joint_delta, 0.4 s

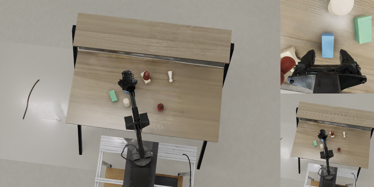R joints 15 24 0 -1 68 3, 360 93 71, -2 0 -100, -17 99 1, 49. Camera -116 0 2019, 22 1 -98, 6 -100 0

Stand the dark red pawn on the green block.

R444489383494621413501
